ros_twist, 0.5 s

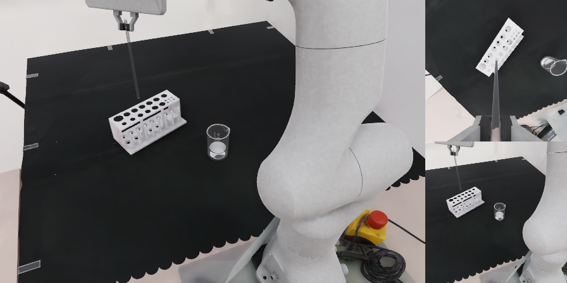R 577 222 374, -31 20 -93, -53 -85 -1, 7. Camera -231 298 742, 66 -26 -71, -35 -94 2

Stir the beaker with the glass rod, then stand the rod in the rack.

twist: {linear: {x: -0.156, y: -0.183, z: -0.016}, angular: {x: 0.00, y: 0.01, z: 0.88}}
gripper: {position: 0.000}
